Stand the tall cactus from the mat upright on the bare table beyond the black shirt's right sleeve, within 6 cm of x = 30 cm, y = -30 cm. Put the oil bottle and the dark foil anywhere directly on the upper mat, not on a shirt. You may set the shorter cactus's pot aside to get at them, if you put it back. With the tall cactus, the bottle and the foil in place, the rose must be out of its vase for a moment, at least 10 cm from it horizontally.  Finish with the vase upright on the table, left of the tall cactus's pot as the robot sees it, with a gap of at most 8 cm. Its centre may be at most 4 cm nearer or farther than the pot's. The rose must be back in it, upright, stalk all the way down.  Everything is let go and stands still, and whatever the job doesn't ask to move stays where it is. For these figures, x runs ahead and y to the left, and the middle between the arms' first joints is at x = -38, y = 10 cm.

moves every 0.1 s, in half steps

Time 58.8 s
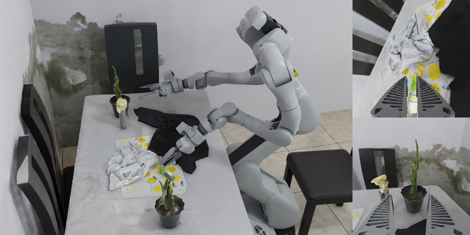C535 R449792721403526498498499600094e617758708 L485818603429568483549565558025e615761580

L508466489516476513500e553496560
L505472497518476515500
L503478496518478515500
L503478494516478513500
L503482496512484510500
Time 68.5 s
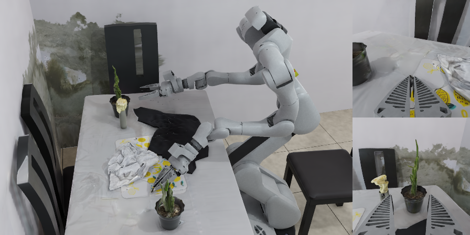C535 R449792721403526498498499600094e617758708 L480821564432557454443499582008e621761596

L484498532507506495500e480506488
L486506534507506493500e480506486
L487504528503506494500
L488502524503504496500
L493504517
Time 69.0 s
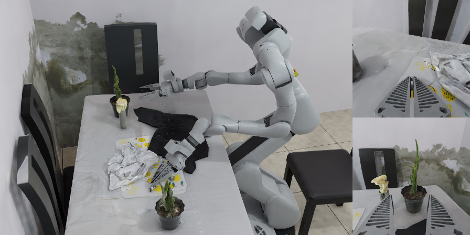C535 R449792721403526498498499600094e617758708 L477821571433561459446498584005e617762595

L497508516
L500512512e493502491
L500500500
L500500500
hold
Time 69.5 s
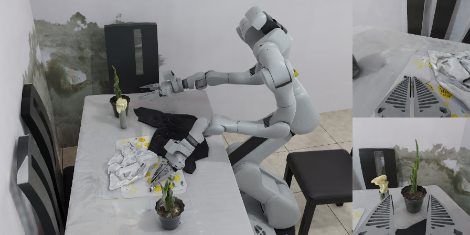C535 R449792721403526498498499600094e617758708 L477822573433562459446498584005e616762594

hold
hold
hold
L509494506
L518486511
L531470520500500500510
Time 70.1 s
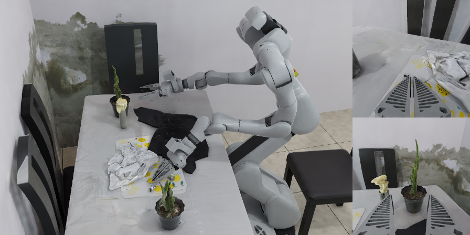C535 R449792721403526498498499600094e617758708 L479820575433562459446497584008e619762595

L544462526500500498510
L550458527500500498513
L550460525500500498509
L540472517498500498508
L527480511498500500505
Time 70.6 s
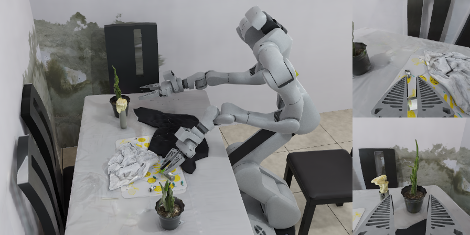C535 R449792721403526498498499600094e617758708 L489811582433562460446497584025e627759598

L513490504
L507496497e508496512
L501496496e502498513
hold
hold
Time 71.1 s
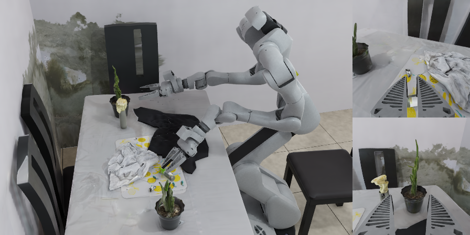C535 R449792721403526498498499600094e617758709 L490810582433562459446497584026e629758599

hold
hold
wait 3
R489500484501492496500e487504516
R461502444502472490500e453514549
R434492411505450485500e408520585
